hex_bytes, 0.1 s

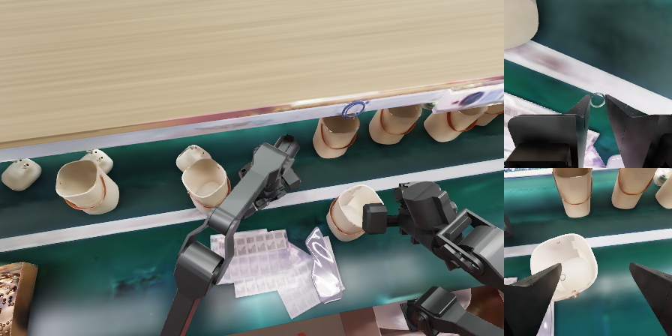R 325 639 239, -3 76 65, 100 0 6, 85. L 39 780 306, -1 100 0, 84 1 53, 16. Camera 822, 0 88 47, 100 0 0

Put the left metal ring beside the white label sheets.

80080080080080080000180E81482E8037F9804DC9
